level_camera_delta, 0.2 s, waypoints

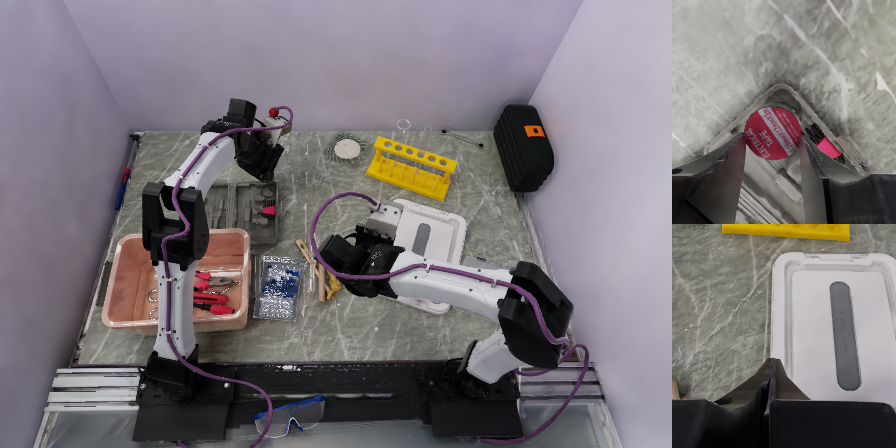R 112 799 451, 31 36 88, 94 -2 -33, 0. L -171 871 684, 33 84 42, 78 1 -62, 41. Camera 965, 2 86 52, 100 -2 0

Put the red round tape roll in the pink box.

R500500500499500501500 L501511499498501500459
